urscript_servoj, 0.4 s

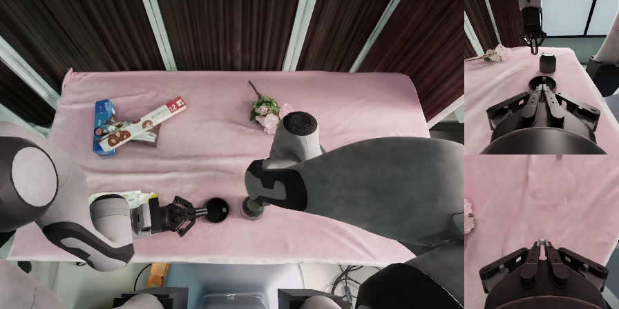R joints 30 6 -15 -152 5 156 42, 405 -145 64, -3 0 -100, -97 -24 2, 9. L joints 15 26 -3 -159 -94 110 141, 301 98 29, 23 -92 -33, -97 -24 -1, 4. Camera 136 -18 855, 41 2 -91, 1 -100 -2
servoj([0.5258, 0.1029, -0.2592, -2.6495, 0.0804, 2.7252, 0.7371]) # right
rq_move(228) # right
servoj([0.2634, 0.4550, -0.0483, -2.7711, -1.6347, 1.9240, 2.4583]) # left
rq_move(244) # left

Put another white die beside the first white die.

servoj([0.4238, 0.0784, -0.3424, -2.6966, 0.0839, 2.7699, 0.6093]) # right
rq_move(255) # right
servoj([0.2638, 0.4700, -0.0432, -2.7690, -1.6330, 1.9323, 2.4621]) # left
